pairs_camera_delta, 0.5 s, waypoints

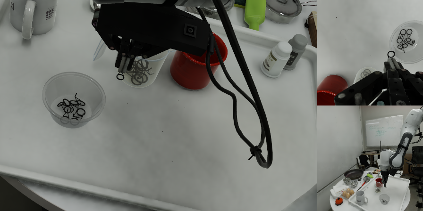R -52 -64 785, -28 59 76, -96 -23 -18, 1. Camera 705, 26 -59 -76

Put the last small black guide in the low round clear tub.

position x=-80 y=+28 z=+36 rotation rx=+0.3 ry=+0.0 rz=-1.1 grip=-1
